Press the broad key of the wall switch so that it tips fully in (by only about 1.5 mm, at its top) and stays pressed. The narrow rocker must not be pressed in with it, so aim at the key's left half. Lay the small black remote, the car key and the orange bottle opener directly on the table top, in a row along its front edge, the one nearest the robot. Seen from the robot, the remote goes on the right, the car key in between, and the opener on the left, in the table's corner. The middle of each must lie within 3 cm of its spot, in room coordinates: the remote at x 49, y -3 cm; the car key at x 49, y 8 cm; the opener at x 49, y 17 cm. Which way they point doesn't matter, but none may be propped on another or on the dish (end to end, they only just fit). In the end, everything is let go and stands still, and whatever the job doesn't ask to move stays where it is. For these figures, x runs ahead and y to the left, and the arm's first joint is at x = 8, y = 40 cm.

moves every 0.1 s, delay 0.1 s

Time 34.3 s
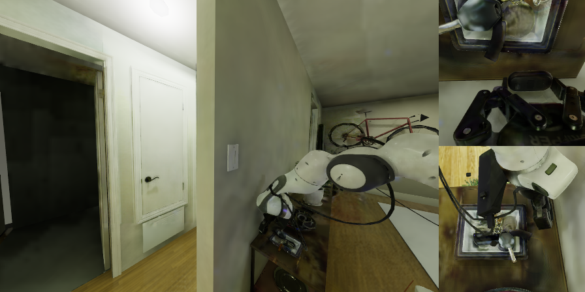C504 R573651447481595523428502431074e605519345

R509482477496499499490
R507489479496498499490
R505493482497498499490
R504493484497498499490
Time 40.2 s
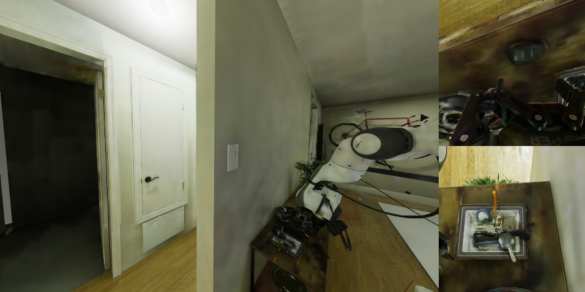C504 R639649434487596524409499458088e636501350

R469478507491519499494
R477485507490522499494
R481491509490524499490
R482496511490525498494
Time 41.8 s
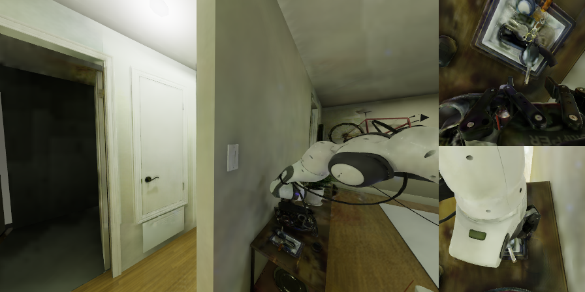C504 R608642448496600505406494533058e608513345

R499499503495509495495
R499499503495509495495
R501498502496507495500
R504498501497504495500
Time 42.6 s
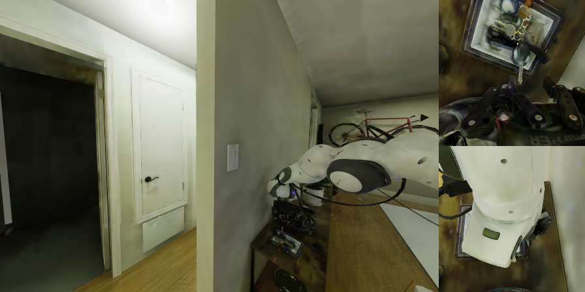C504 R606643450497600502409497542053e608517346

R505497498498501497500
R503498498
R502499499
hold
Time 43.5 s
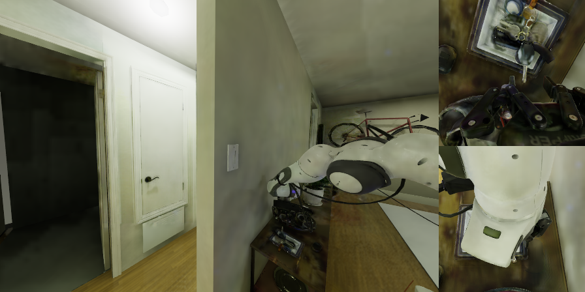C504 R607642449500600500410500543052e607518346

R499522505500500500479
R500526506500500500488
R500524506
R500521506
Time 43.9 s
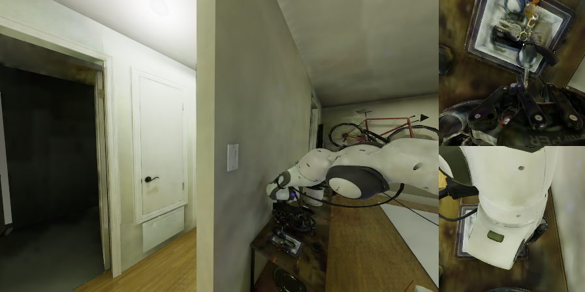C504 R607647449502600499410502543029e607522347

R499516505
R498512505501501503500
R497510504501501503500
R496508504502501503500
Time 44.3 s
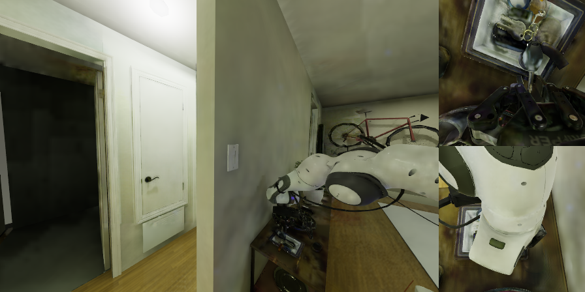C504 R608652449503600498410504543029e608526348

R496507503502501504500
R496506503502501504500
R496504504502501504500
R496503504502501504500
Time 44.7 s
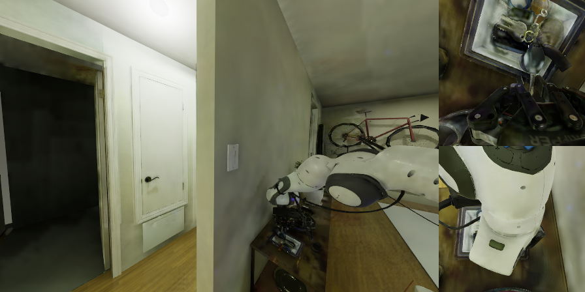C504 R608654448503600498410504543029e608527348

R496502504502501504472
R496501504502501503472
R496501504502501503474
R497501502502501503484
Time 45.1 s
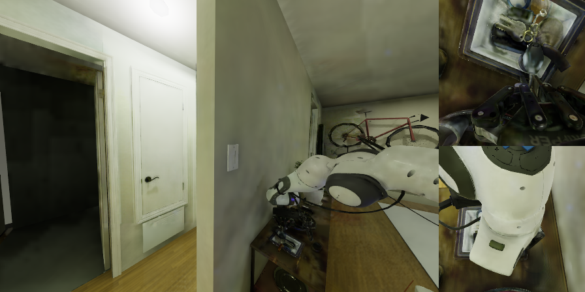C504 R607654449502600499410503543013e608527348

R499500501501501503491
R499500500501500502491
R499495499500500502491
R499491498
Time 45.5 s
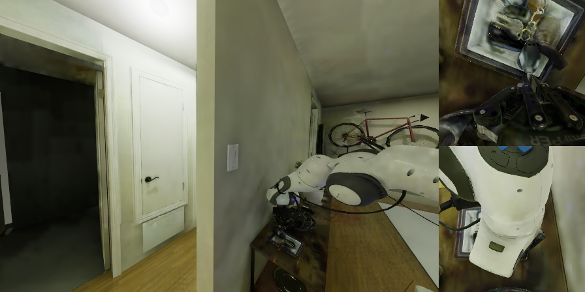C504 R607654450501600500410501544009e609527348

R499481498
R499472498
R499468496
R501467494
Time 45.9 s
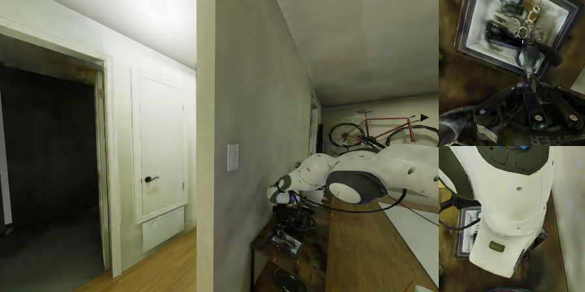C504 R607651451500600501410499544009e609525348

R502475491
R502483489498498499491
R503489487497498498491
R502492487497497498491
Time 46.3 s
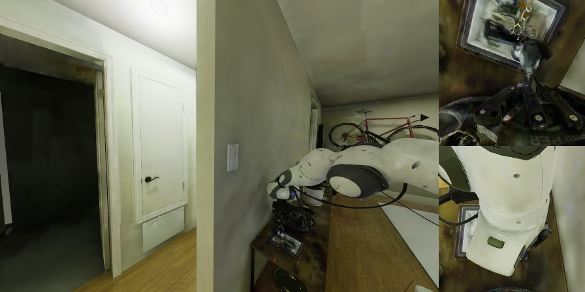C504 R607646452498600502411497545009e609521348

R502493488497497498491
R502492489498497498491
R502492491498498498491
R502493494
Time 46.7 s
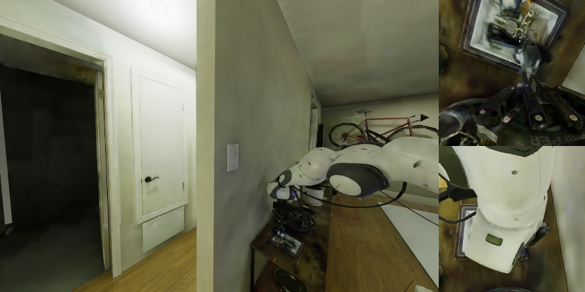C504 R606645451499600501410498544009e609520347

R503495497
R503498499
R502501500
R501502501
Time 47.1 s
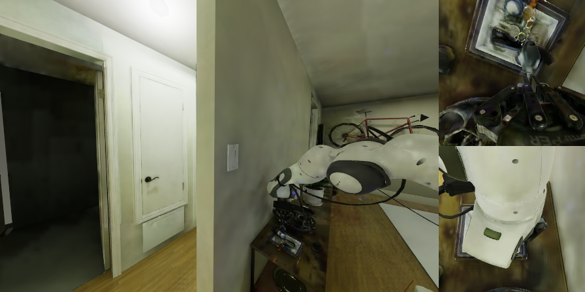C504 R607643449500600500410500543009e608518347

R500502501
R499502502
R499501502
R499501502
R499501502
R500501502
R500501502
R506502493
R512504485
R517504476500501500491
R520502470
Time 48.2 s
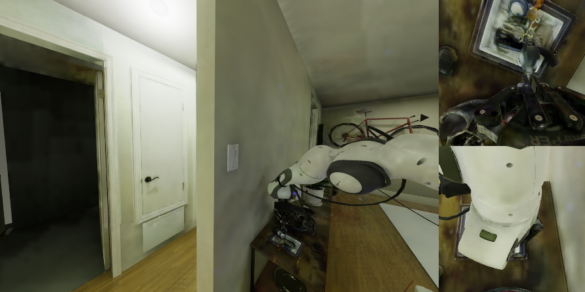C504 R609645447501600499410501543009e608517346

R518499467501502501491
R517497465501502502491
R515497463502503503491
R514497463502503504491
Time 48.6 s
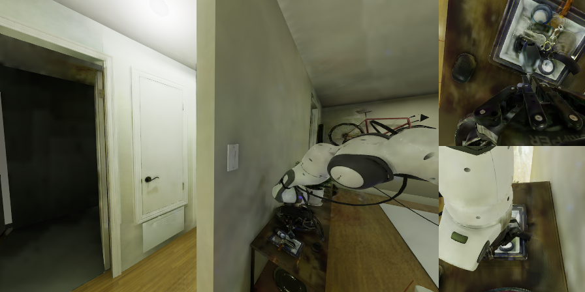C504 R616647440503600498410504544009e607513345

R514497462502503504491
R513497462501502504491
R513497463501502503491
R513497463502502503491
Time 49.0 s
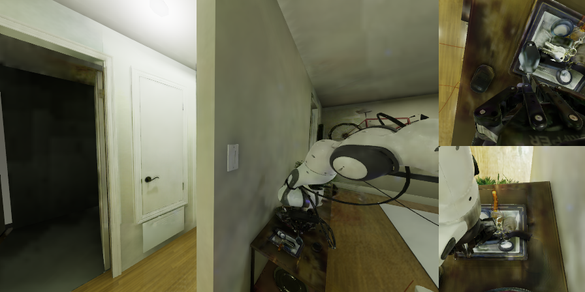C504 R623648430503600498411503545009e607507343

R513497464502503503491
R513497464502503503491
R513500465502503503491
R513503467502502503491
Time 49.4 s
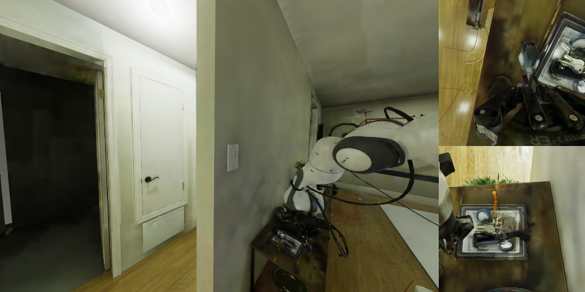C504 R628649421503600498411504546009e608502341

R509511474502502503491
R506517481502502504491
R502518490502502504491
R500518497503502503491
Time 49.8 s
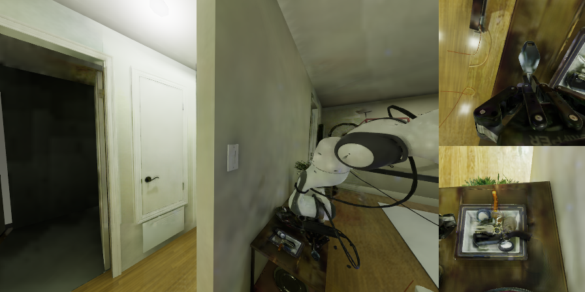C504 R632652412502600497412503547009e609501341

R500515501503501502491
R499513503503501502491
R498510504503501502491
R498508506503502502491
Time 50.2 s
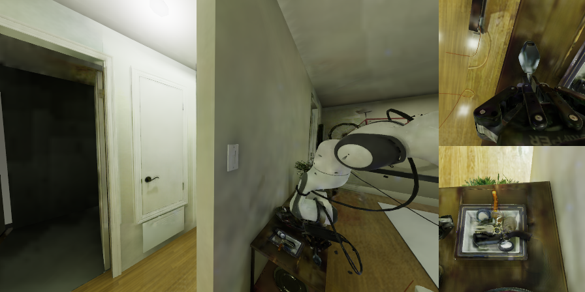C504 R632656410501600497412502547009e611502343

R499506507503502502520
R499506507503502501520
R499505507503502501520
R499505507503502501511
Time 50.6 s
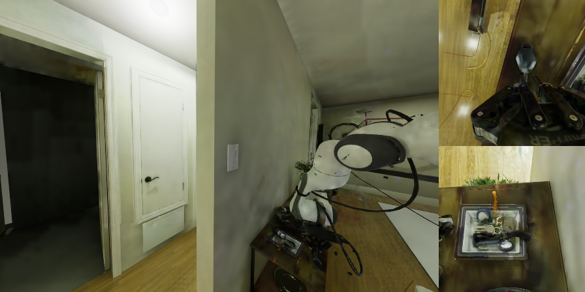C504 R632656410501600498412502547023e611502343

R499492507502502502500
R498478507502502502500
R488466506502502502517
R478456504501502501517
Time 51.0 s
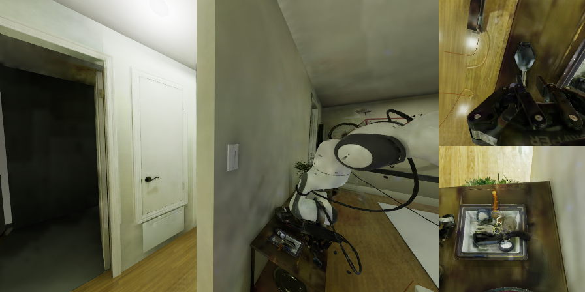C504 R632655412501600499412501547031e610501342

R468461498500503501520
R463470493499504500511
R463482490498505500500
R467490490498505499500
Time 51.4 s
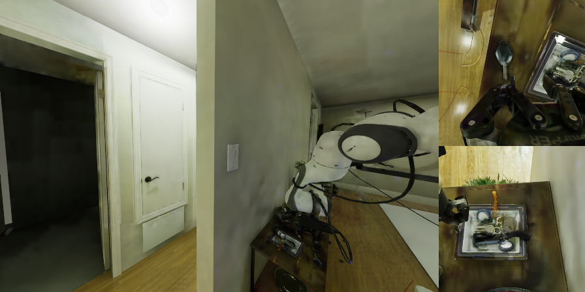C504 R622645415499600502412498548053e608496338

R470494492498505499500
R470495495498505499500
R470495497498506499500
R469496500498506499500
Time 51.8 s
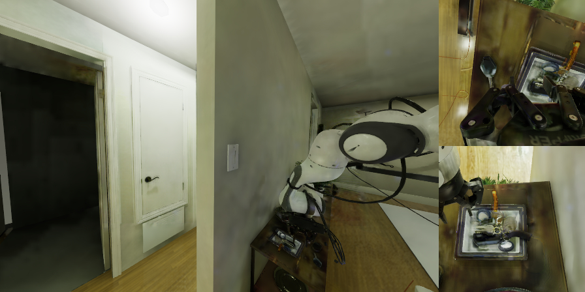C504 R611644413499600501414499551053e603495334

R468497501499505499500
R468498502499505499500
R469500503499505498500
R470501503499505498500
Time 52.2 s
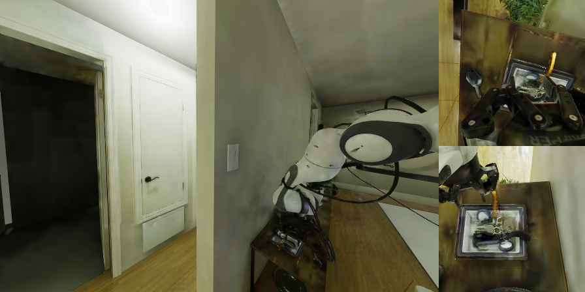C504 R600643413498600501416498554053e600495332

R480502503499504498500
R483503503499504498500
R486502503498504498500
R487502503498504498500
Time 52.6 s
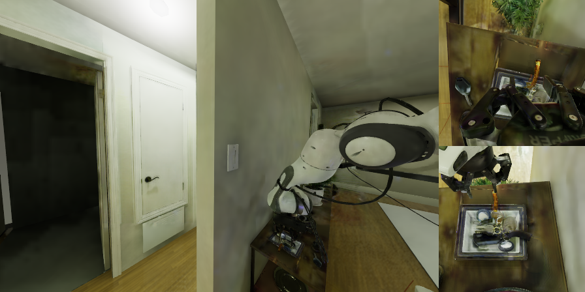C504 R592643414498600501417498556053e597497330

R488501503499503498500
R489501503499503497500
R491501502499503497500
R492501502499502497500
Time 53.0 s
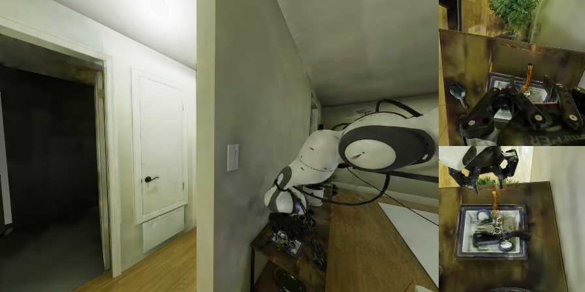C504 R588643414498600501418498558053e595498329

R492502502499502498500
R493502502499502498500
R496501502499503498500
R498501501499502498500
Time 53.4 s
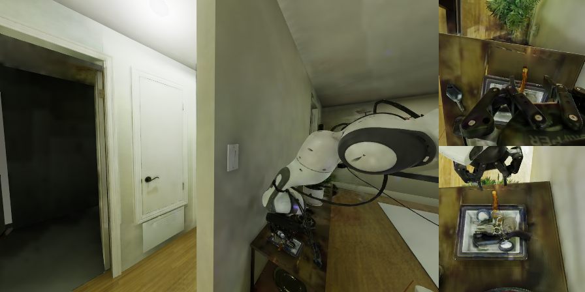C504 R585643414498600501419498558053e594499329

R500501501499502498500
R501501501499502498500
R502501501499502498500
R502501501499502498500
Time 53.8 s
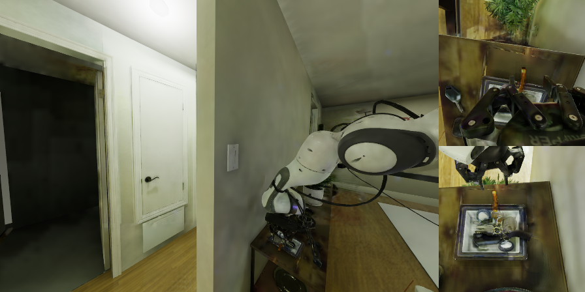C504 R584643415498600501419498559053e594499329

hold
hold
hold
hold
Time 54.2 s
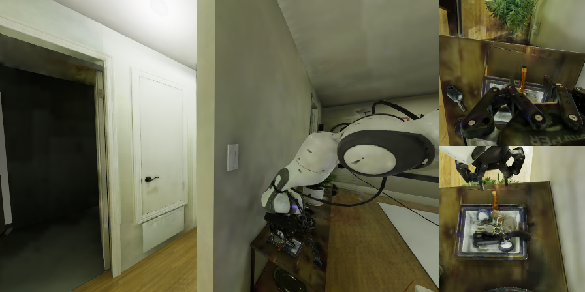C504 R585644415500600500420500560053e593500329

hold
hold
hold
R499507501500498500474
R498514502500497500474
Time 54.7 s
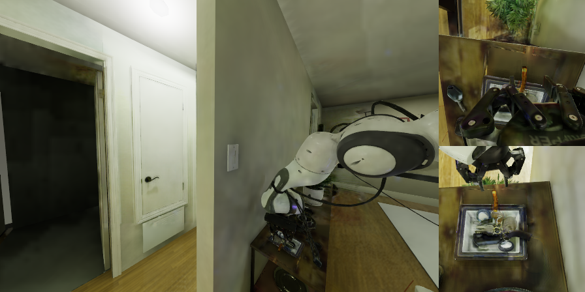C504 R585644415500600500420500560051e593501329

R498521503500497500477
R497526504500498501487
R497526503
R496524504
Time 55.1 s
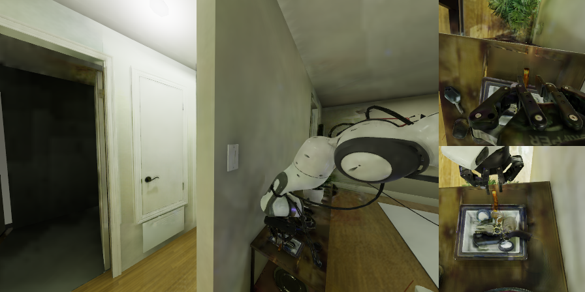C504 R585648415502600499419502559027e592504330

R497519504
R496515505501499503500
R496511504502499503500
R496509503502499503500
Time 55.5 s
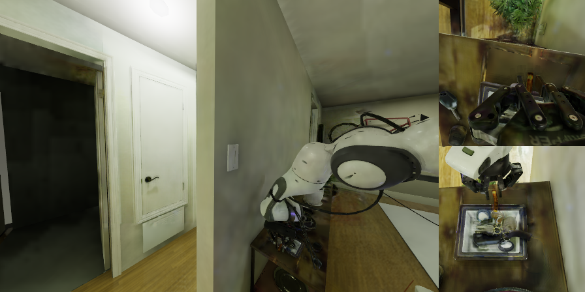C504 R586654414503600498419504558027e591508331

R496508503502500504500
R496507502502500504500
R496505503502500504500
R496504503502500504500
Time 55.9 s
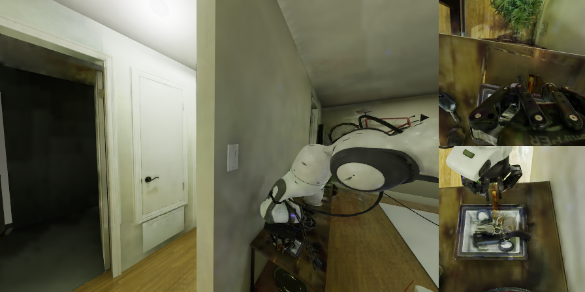C504 R586655414503600498419504558027e591509332

R496503503502500504473
R495502503502500504473
R495502503502500504476
R495501503502500504485
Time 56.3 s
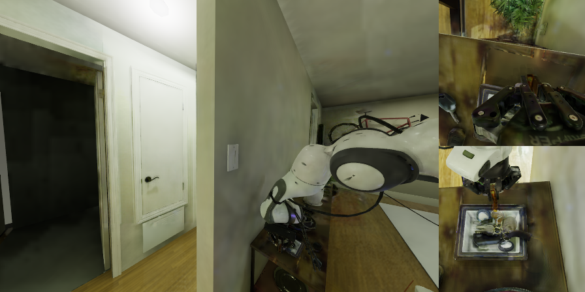C504 R586656414503600499419503558010e592509332

R496501502501499503490
R497500500500499503491
R498495499500499502491
R498490499
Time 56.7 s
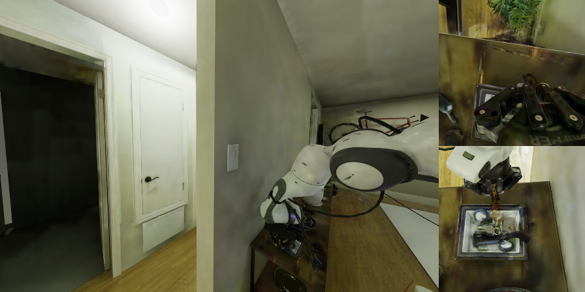C504 R585656415502600500419502558010e592509332

R498481498
R498471498
R499467497
R502467494
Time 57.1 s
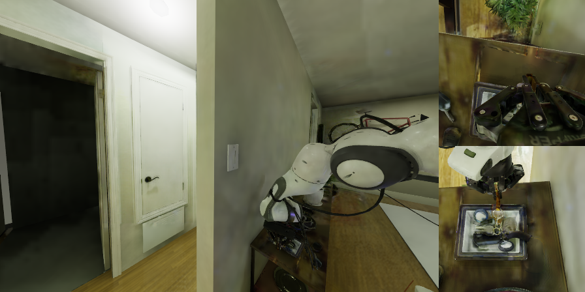C504 R584653417500600501419500558010e593508332

R505474491
R507482489
R507488488498499498491
R507491488498499498491
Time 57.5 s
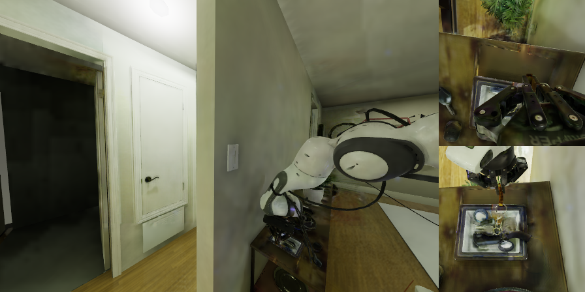C504 R583648418498600502419497559010e594504331

R507492488498499498491
R506492489498498498491
R505492491498498498491
R503493494
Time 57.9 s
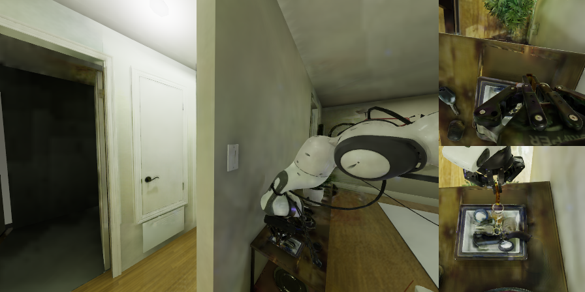C504 R584647416499600501419499558010e594503331

R502496497
R501499499
hold
R500502501
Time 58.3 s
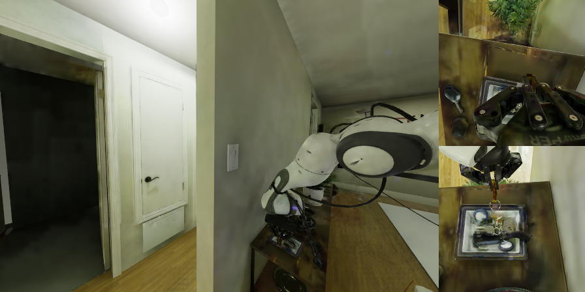C504 R585645414500600500418500558010e594501329

R500502502
R500502502
R500502502
R500502502
R500502502
R500502502
R500502502
R506503493
R513504484499501499491
R519505475499501498491
R522503470499500498491
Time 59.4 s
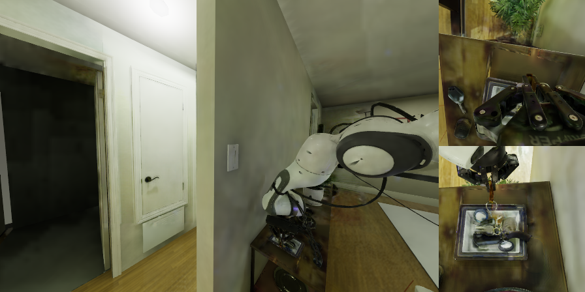C504 R588647411501600498419503558010e594500329

R522500468499500498491
R520498466
R519496466500499499491
R519496465500499500491
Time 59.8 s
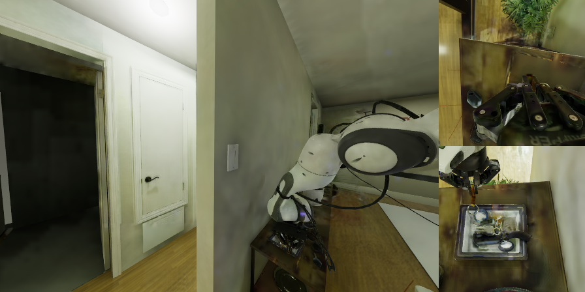C504 R595649403505600495419507558010e594498328

R518497464500500500491
R518497464500500500491
R517499465500500500491
R517500466500500500491
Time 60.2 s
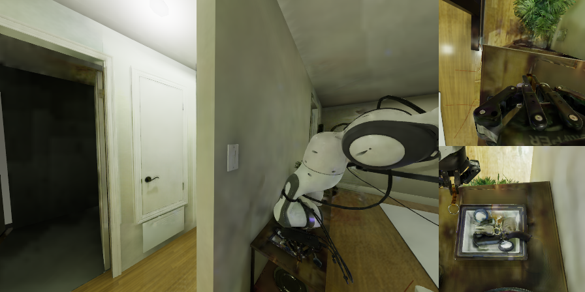C504 R602650395508599493419511557010e594496327

R513507471
R510513477
R504516485
R501517493
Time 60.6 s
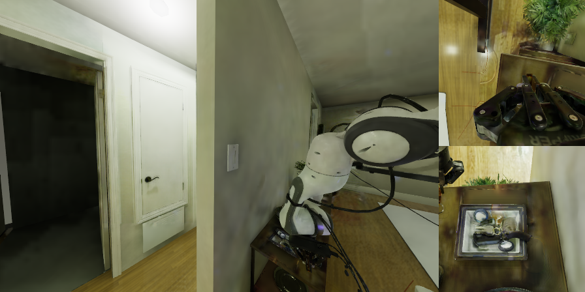C504 R606653386509599491419513557010e595495326

R501515499
R500513502
R499510504
R498508506502501502491
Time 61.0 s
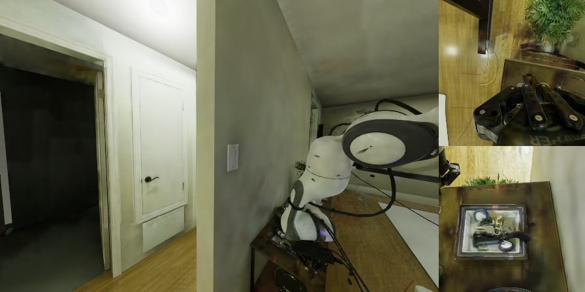C504 R607657384509599491419513557010e595496328

R497506506502501502520
R497505506502501502520
R497505505502501502520
R497505504502501502511
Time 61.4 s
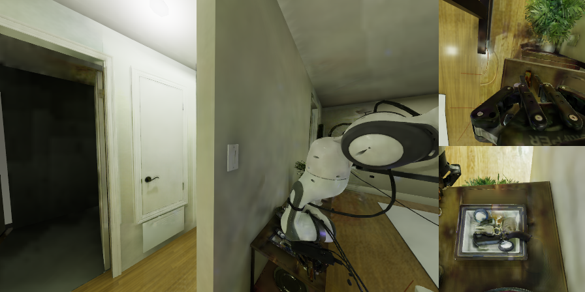C504 R607657384509599491419513557023e595497328

R498489504
R499473503
R500449500501500500524
R503428496501500500524
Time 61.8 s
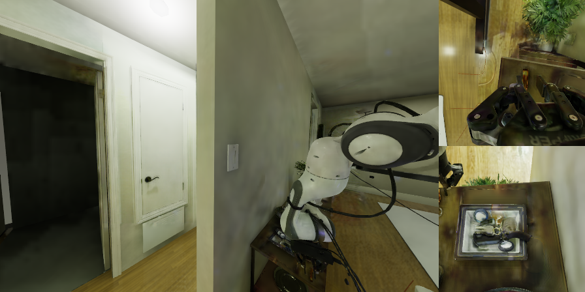C504 R607656387508599493419510558032e596496328

R504421488499500500540
R504421480498501500534
R504434477497502500538
R504446476497502500529
